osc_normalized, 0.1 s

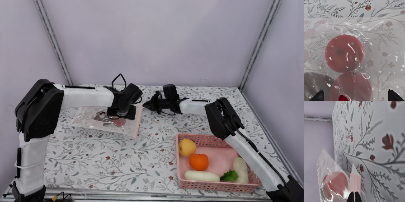R 533 66 34, 32 87 -36, -2 -38 -93, 0. L 414 175 87, 59 21 -78, 1 -97 -25, 80. Camera -181 6 668, 76 2 -64, 2 -100 -1

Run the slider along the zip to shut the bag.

[-0.056, -0.001, 0.000, 0.000, 0.016, 0.039, 0.99, 0.000, 0.000, 0.000, 0.000, 0.000, 0.000, -0.80]
